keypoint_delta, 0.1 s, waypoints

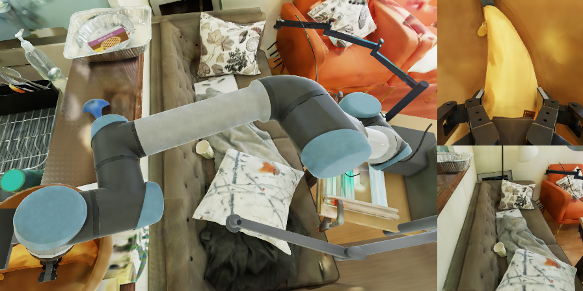R -363 540 44, -51 86 -6, -16 -2 99, 62. Camera 1199, 0 87 49, 100 0 0

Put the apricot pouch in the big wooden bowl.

R499502501495500538507503460
